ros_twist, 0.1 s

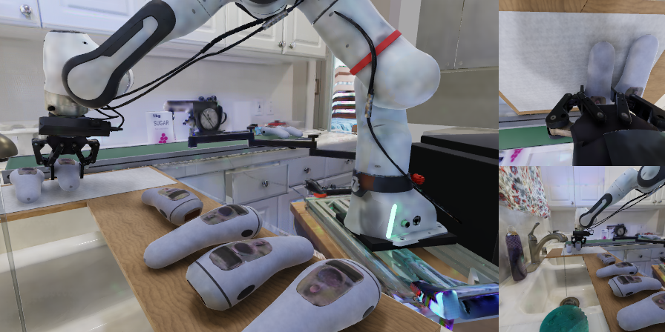R 739 -207 46, 20 -20 -96, 89 45 9, 60. Camera 400 591 237, -16 -96 -22, -99 17 0

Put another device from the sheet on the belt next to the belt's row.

twist: {linear: {x: -0.010, y: 0.023, z: 0.152}, angular: {x: 0.00, y: 0.00, z: 0.00}}
gripper: {position: 0.019}
